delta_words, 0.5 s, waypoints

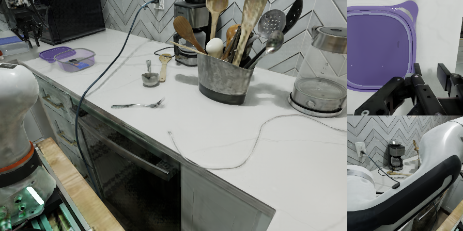R -686 355 1110, 0 100 0, -67 0 -75, 30. Camera 430, -1 58 81, 100 2 0

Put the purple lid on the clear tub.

R right 14 down 60 away 10 ccw 1 open 1
